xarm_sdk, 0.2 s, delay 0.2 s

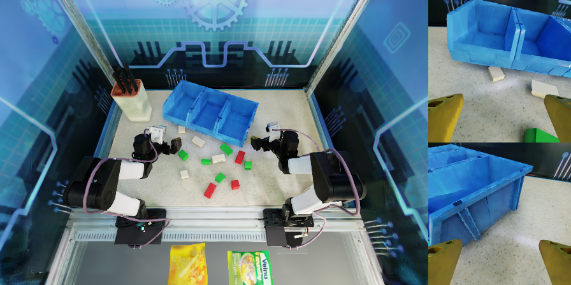R 369 -229 86, 83 38 -40, 40 -92 -4, 97. L 353 214 88, 82 -39 -41, -35 -92 18, 97. Camera -113 2 847, 50 0 -87, 0 -100 0
right.set_servo_cartesian([368.7, -229.4, 85.8, -173.8, -66.0, 17.7])
right.set_gripper_position(850)
left.set_servo_cartesian([352.9, 213.8, 87.8, 156.4, -63.4, 0.6])
left.set_gripper_position(847)

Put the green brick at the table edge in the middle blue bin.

left.set_servo_cartesian([272.2, 135.9, 85.2, 170.7, -56.7, -19.8])
left.set_gripper_position(713)
